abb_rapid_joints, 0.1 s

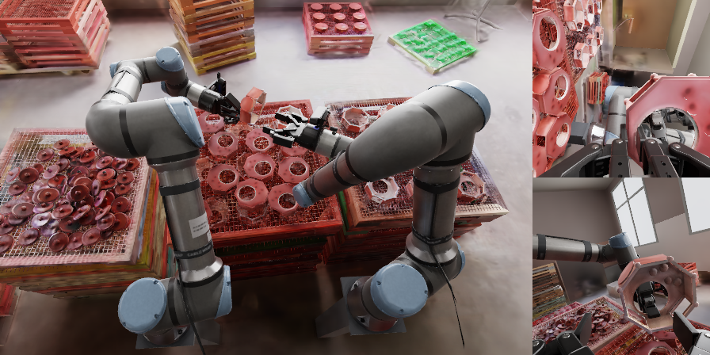R joints -61 -119 -130 69 121 14, 500 -21 284, 50 87 0, 84 -48 -26, 87. L joints -81 -135 -63 -152 38 78, 577 49 224, -47 -87 -10, 1 -12 99, 14. Camera -123 26 954, 53 -3 -85, -6 -100 0
T_ROB_R: MoveAbsJ [-60.7,-118.8,-130.2,68.8,121.3,14.4], vmax, fine, tool0;
T_ROB_R: g_MoveTo 87.2;
T_ROB_L: MoveAbsJ [-80.5,-135.4,-63.0,-151.8,38.2,78.1], vmax, fine, tool0;
T_ROB_L: g_MoveTo 13.6;

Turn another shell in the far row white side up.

T_ROB_R: MoveAbsJ [-57.4,-119.5,-129.4,68.7,119.5,7.0], vmax, fine, tool0;
T_ROB_R: g_MoveTo 87.3;
T_ROB_L: MoveAbsJ [-80.5,-137.1,-64.6,-158.8,37.6,82.4], vmax, fine, tool0;
T_ROB_L: g_MoveTo 0.0;
